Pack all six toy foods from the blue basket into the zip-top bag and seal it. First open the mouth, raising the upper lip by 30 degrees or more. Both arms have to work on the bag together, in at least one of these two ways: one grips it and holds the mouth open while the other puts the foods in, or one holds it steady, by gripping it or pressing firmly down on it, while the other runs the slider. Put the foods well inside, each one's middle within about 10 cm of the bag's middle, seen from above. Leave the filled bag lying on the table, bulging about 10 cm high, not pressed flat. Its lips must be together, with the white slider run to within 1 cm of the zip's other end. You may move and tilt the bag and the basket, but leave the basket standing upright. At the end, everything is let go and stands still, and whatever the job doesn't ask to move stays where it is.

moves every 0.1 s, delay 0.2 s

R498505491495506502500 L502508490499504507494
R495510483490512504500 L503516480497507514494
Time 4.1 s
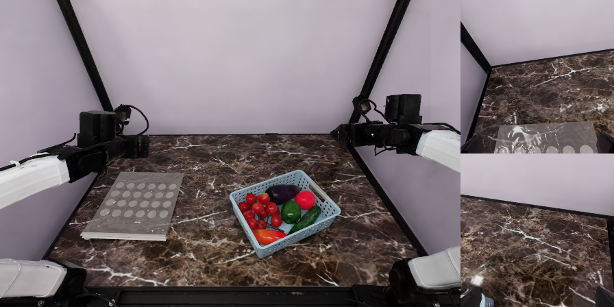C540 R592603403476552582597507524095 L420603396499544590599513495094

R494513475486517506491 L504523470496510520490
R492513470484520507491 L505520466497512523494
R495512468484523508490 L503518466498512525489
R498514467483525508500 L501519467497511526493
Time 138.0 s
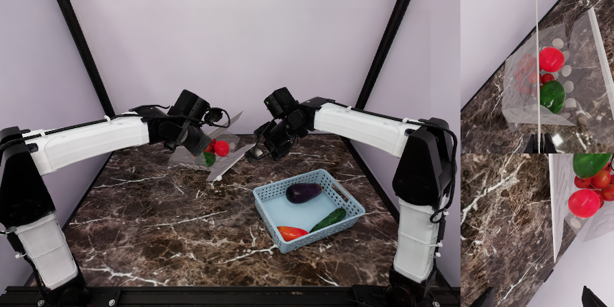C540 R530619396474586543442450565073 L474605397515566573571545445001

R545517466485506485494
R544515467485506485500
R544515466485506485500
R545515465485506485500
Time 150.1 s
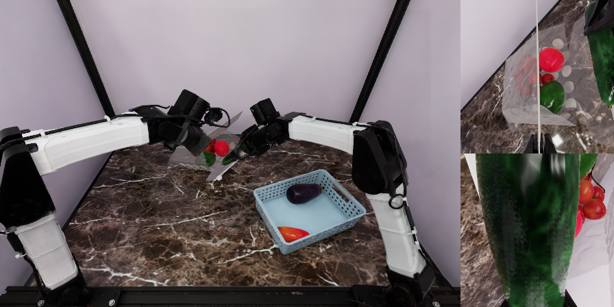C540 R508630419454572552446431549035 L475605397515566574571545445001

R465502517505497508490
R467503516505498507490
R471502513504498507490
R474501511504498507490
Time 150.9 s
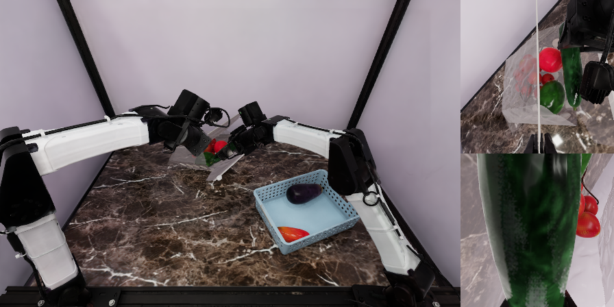C540 R499635426452570553447429545034 L475605397515566574571545445001

R476500509504499507490
R479499508503499506490
R481498507503499506517
R483495506503500506517
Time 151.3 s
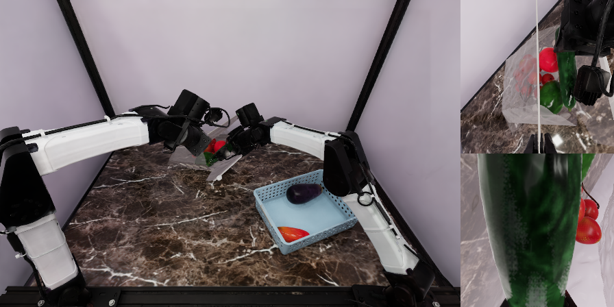C540 R497637427451569553447428545034 L475605397515566574571545445001

R484495506503500506514
R484494506503500506500
R483494506504499507500
R485495505503499506500
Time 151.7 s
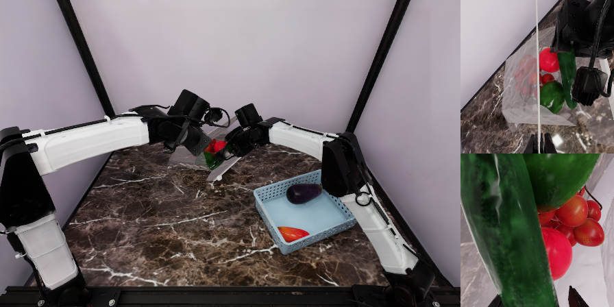C540 R496637428451569553447428545049 L475605397515566574571545445001

R488496503503499505500
R491495502502499505500
R493494502502499504500
R495494501501499503500
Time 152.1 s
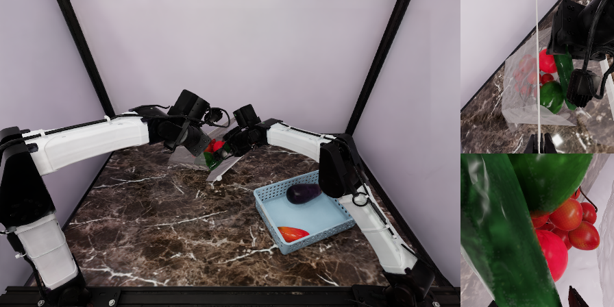C540 R493637429449567555449426544049 L474605397515566573571545445001

R498498499
hold
hold
hold
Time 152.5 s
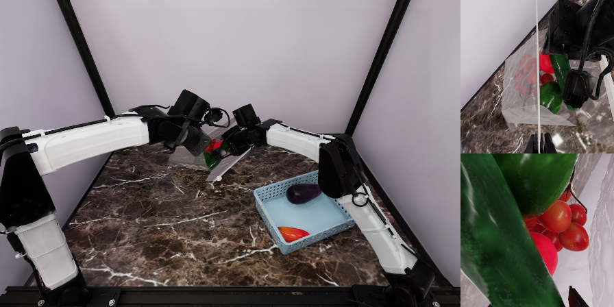C540 R492635429447565555451424542049 L474605397515566573571545445001

hold
hold
R510491491
R518481483
R528468473
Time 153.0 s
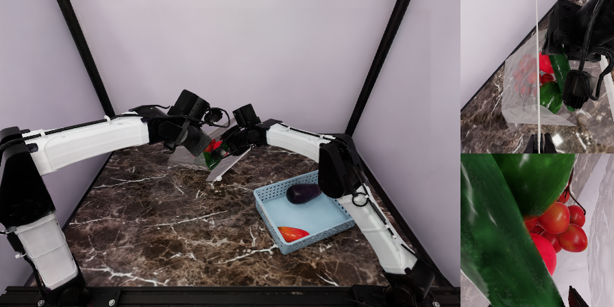C540 R493637428447566554450425543049 L474605397515566573571545445001

R532444470
R536426469505500503500 L500499502
R527438480506500503500 L500499502
R532447478504501502500 L500499502
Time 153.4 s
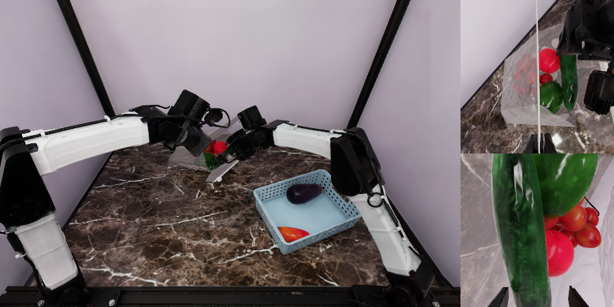C540 R499630419448568552449427545049 L475605397516567573570544444001

R536469478500505499500 L500499502
R546487472495510496500 L500498502
R547488473494513495500 L500499501
R552488475494517495500 L500499502
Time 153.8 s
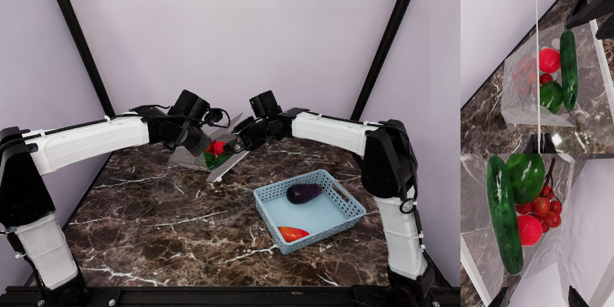C540 R505617411446565554452424543049 L475605397515567573570544444001

R555491476493520495500 L500499501
R558497475492521494500
R559503475492522493500
R559506474491522493500
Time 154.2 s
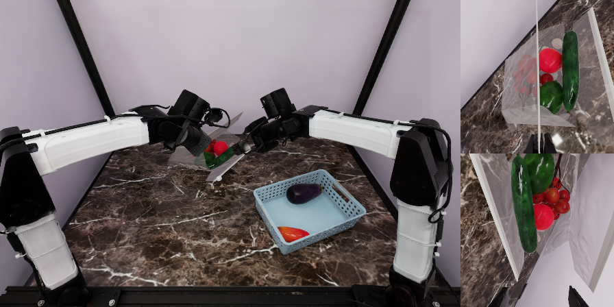C540 R516612404453568556457427553049 L475605397515566573571545445001

R560510473491522493500
R560513473492520493508
R560516474494518494508
R559517475495516494505
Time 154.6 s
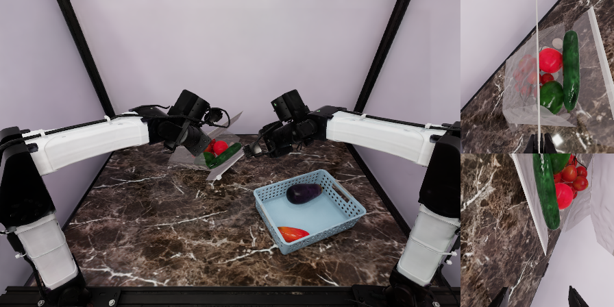C540 R528613396464573558465432564052 L474605397515566573571545445001

R557519476496513494511
R554520477497511495511
R552523477498509495508
R550525478499508496512
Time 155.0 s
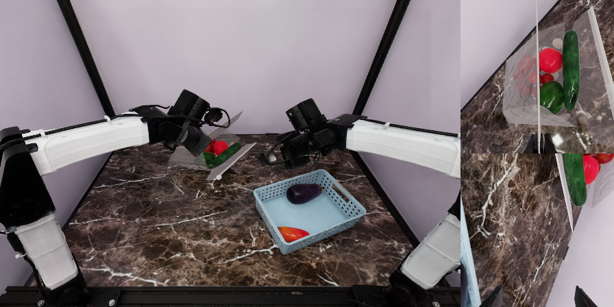C540 R541618388472577557470436571067 L474605397515566573571545445001

R547524480500508496512
R543523482501507497507
R533517488501505497500
R530515489501505497511
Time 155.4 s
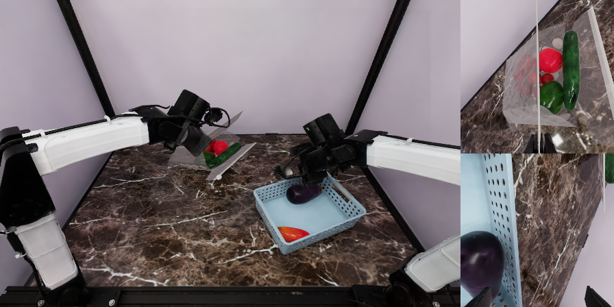C540 R553625380476579556473439575078 L474605397515566574571545445001

R527513491501504497511
R527515490501503496508
R525514490501503496500
R521512492501502496500
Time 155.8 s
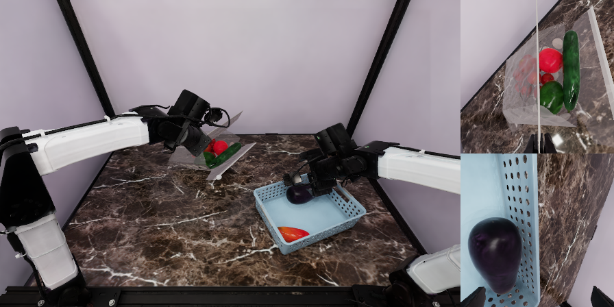C540 R560629377479579558477439576089 L474605397515566574571545445001

R519511493500501496500
R518511494500501496500
R518511493500501496500
R517512492500501496500
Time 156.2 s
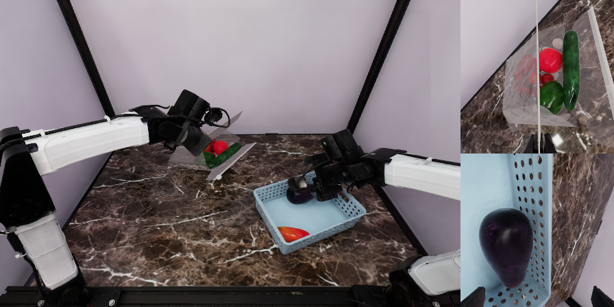C540 R563631376480579558478438576089 L474605397515566574571545445001

R516511491500500496500
R514509494500500497500
R512508495500500497500
R511507496499500497500
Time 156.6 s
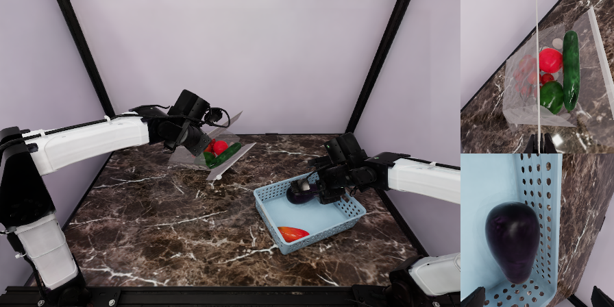C540 R565632374480579559479438576089 L474605397515566574571545445001

R510507496499500496500
R510507495499500496500
R510507495499500496500
R509506496499500496500
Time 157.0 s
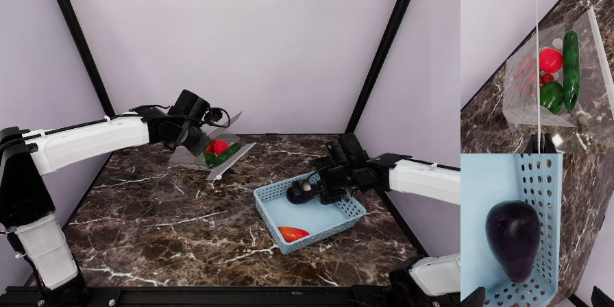C540 R565632374480578559479438575089 L474605397515566574571545445001

R507505497499500497500
R505503498
R503503498
R502502498
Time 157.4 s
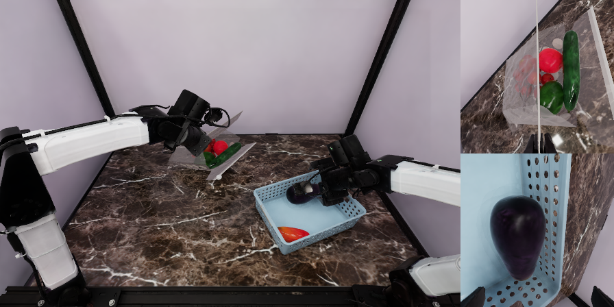C540 R567633374481579559477439575089 L474605397515566574571545445001

R502501498
R502501499
hold
hold
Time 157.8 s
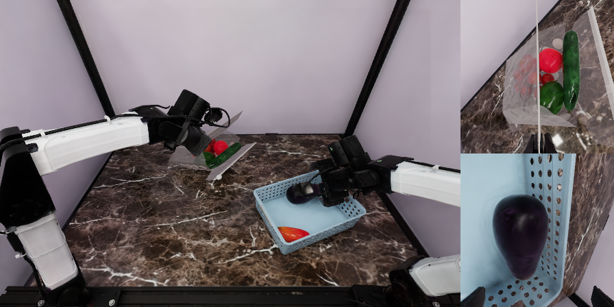C540 R567634373482579558477439576089 L474605397515566574571545445001

hold
hold
R505513504499499505495
R510526508497497510495
R511537511496495514491
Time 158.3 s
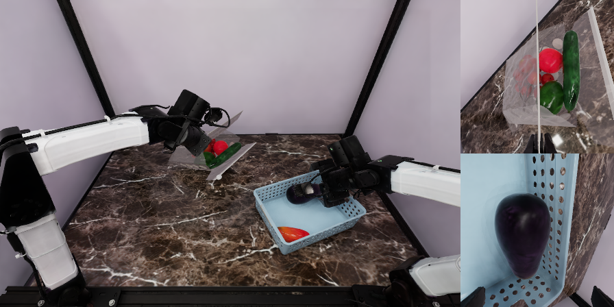C540 R568634373482580558477440576088 L474605397515566574571545445001

R502535513497492517494
R489521512500491515500
R482511513503491512500
R480505513505492509500
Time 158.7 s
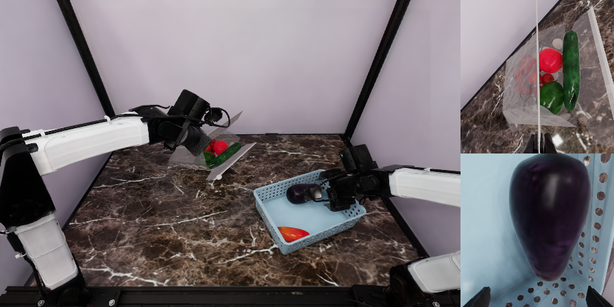C540 R577648375477583551484445582080 L474605397515566574571545445001

R482508514504494507500
R485512511502495505500
R486509509502496505500
R487506509502497505500
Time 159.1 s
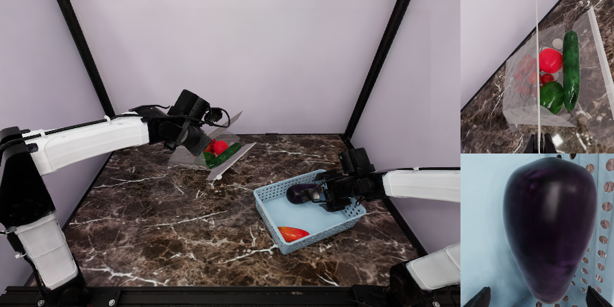C540 R574651378472580552483442580080 L474605397515566574571545445001

R487505508502497504500
R487507507502497504500
R487507506501497504500
R488504505501497504500
